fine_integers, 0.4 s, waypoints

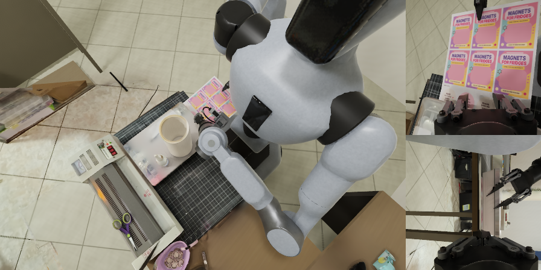R -51 -239 31, 97 0 -22, 22 -1 97, 1. L 124 -198 40, -32 -51 -80, -21 86 -47, 44. Camera 357 60 904, -20 -22 -96, -74 68 0
-5102,-23902,3121,13821,13662,11010,135,12378,-19809,4034,1716,-26657,7301,4400

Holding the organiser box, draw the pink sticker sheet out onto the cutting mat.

-10776,-24377,3222,14368,14198,10489,0,12425,-19894,4112,1787,-26679,7273,4360
